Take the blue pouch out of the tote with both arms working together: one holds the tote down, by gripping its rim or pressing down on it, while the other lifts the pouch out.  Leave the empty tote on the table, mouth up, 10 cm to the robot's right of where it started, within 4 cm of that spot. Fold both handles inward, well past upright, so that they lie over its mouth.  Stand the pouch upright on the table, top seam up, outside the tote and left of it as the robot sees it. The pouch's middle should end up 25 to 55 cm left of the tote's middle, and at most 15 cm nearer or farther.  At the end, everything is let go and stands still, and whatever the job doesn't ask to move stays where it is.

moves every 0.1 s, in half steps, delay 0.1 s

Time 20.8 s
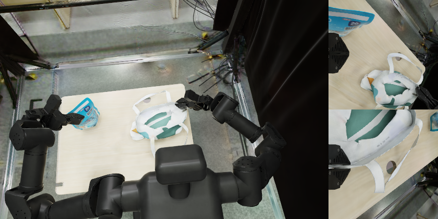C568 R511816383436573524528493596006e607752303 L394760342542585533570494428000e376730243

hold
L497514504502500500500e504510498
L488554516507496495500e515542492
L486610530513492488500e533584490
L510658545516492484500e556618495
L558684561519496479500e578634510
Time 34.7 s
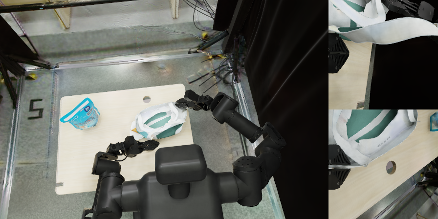C568 R511816383436573524527493596006e607752303 L484810322584547526530500404000e421773222

L489474524
L490478519
L489482522
L489484524
L485486528
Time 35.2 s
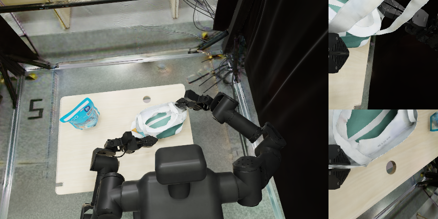C568 R511816383436573524527493596006e607752303 L482805326584547526529500404000e420774226

L487490524
L485492526
L485492526
L484492528
L487492524
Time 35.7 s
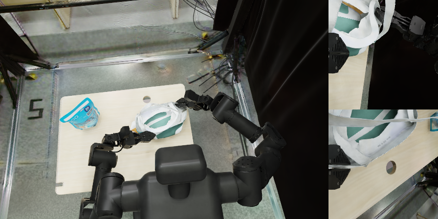C568 R511816383436573524528493596006e607752303 L479803332584547526529500404000e419775232

L487496526
L485498528
L484500530
R498500496 L485500528
R495500495 L487504528
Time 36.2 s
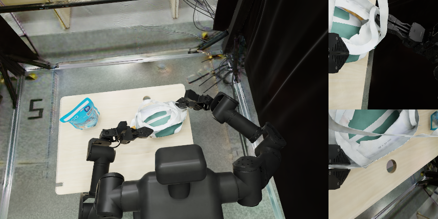C568 R511816384436573524528492596007e607752303 L476802338585547525529500404000e417776238

R495500493 L486506530
R493500491 L484506534
R491500489 L486502532
R488500487 L484488520
R486498486 L483476510
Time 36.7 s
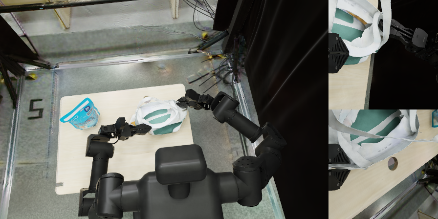C568 R512816385437573526529492595009e607752303 L473804342585547525528499404000e417776243

R486500486 L480470505
R489498489 L484472498
R496498501502498502495 L485476494
R498500500502500502495 L485474492
R502500504500500500495 L485474492
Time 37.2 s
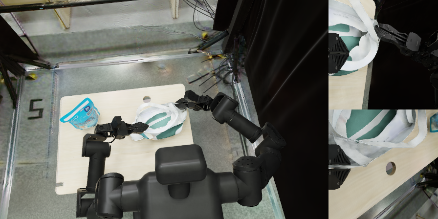C568 R510816383435573523527493596006e607752303 L469798342584547526530500404000e415775242

R504498503 L485476494
R504498503 L485476494
R502500504 L485474494
R502500504 L485474492
R502500504 L485476494
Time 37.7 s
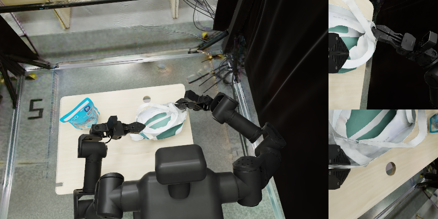C568 R510816383435573523527493596006e607752303 L466791341584547526530500404000e413774241

R502500504 L491486495
L498494498
hold
hold
hold
R500498500500500500523
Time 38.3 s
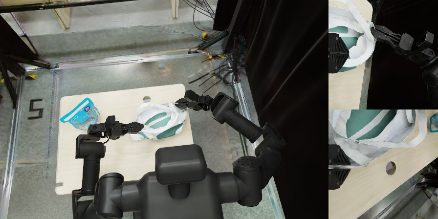C568 R510816383435573523527493596006e607752303 L464789340584547526530500405000e412773240

R500498500500500500523
R500498500502500500519
R496496501502500500507
R496496499
R496496499
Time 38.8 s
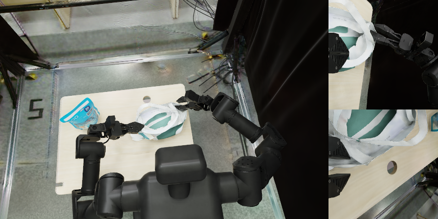C568 R511816383436573524527493596027e607752303 L464789340584547526530500405000e412773240

R496498501
hold
R512484496
R525468491
R547442486
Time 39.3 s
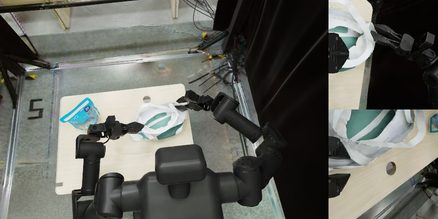C568 R512814382436573524527493596027e609751302 L464789340584547526530500405000e412773240

R558428480
R560424482
R556428483
R533456490
R514484498
